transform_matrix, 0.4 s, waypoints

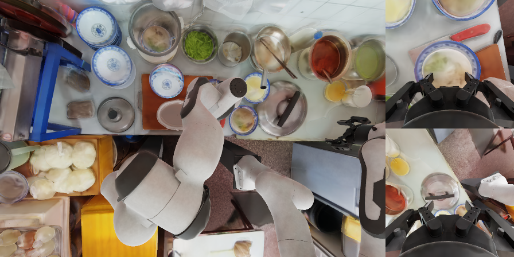R 255 -508 350, -1 0 -100, -82 57 1, 85. L 410 -51 77, 0 1 -100, -91 41 0, 85. Camera 318 185 969, -9 -14 -99, 2 -99 14
right matrix: -0.574 -0.819 -0.007 0.255 -0.819 0.574 0.000 -0.508 0.004 0.006 -1.000 0.350; gripper: 0.085
left matrix: -0.412 -0.911 -0.001 0.410 -0.911 0.412 0.008 -0.051 -0.007 0.005 -1.000 0.077; gripper: 0.085

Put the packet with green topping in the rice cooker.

right matrix: -0.574 -0.819 -0.009 0.255 -0.819 0.574 -0.001 -0.508 0.006 0.007 -1.000 0.350
left matrix: -0.412 -0.911 -0.001 0.413 -0.911 0.412 0.008 -0.051 -0.007 0.004 -1.000 0.052
